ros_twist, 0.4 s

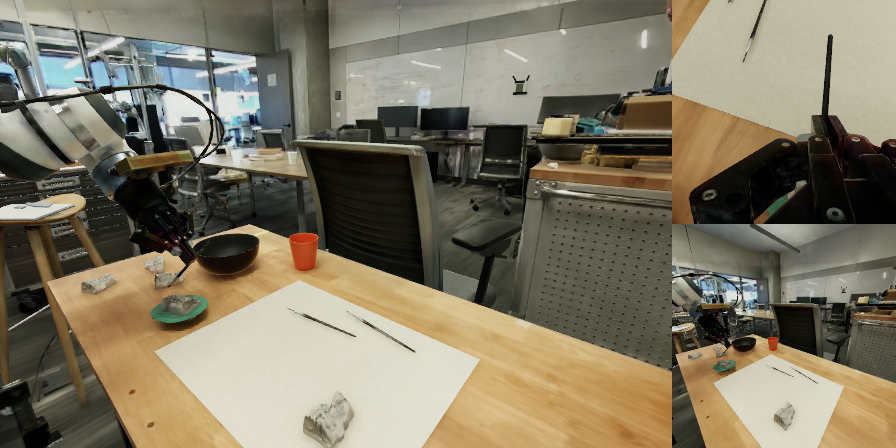R 479 128 141, 23 -63 -74, -94 -35 0, 4. Camera 240 -468 387, 70 64 -31, 67 -74 -2

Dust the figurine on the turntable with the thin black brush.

twist: {linear: {x: 0.000, y: -0.002, z: -0.026}, angular: {x: 0.00, y: 0.00, z: 0.00}}
gripper: {position: 0.000}
